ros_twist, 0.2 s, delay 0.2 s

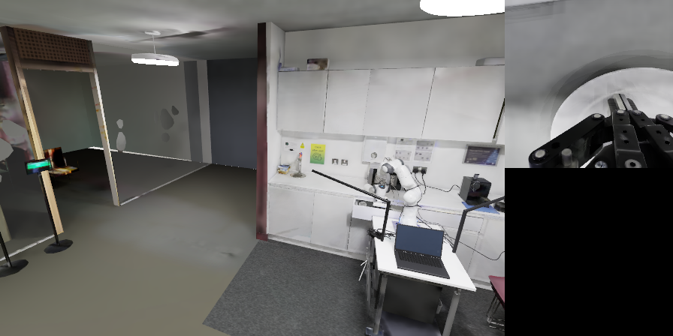R 284 230 -171, 13 -3 -99, 13 99 -1, 0. Camera -2589 581 1160, 88 36 -30, 37 -93 0

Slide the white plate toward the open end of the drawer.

twist: {linear: {x: -0.025, y: -0.001, z: -0.004}, angular: {x: 0.00, y: 0.02, z: 0.00}}
gripper: {position: 0.000}
